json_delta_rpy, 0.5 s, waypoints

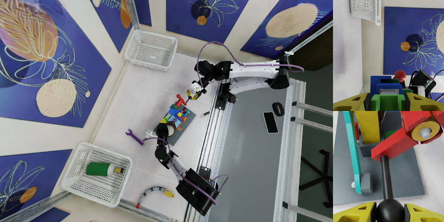R 234 -177 130, 36 70 -62, 89 -46 0, 21. L 344 20 153, 24 -97 0, 3 1 100, 28. Camera 293 115 847, 8 -22 -97, -95 -31 -1

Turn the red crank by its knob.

{"right": {"position": {"x": -10.6, "y": 9.0, "z": 26.7}, "rotation": {"roll": 0.2, "pitch": -1.2, "yaw": 0.6}, "grip": 0.00}, "left": {"grip": 0.00}}
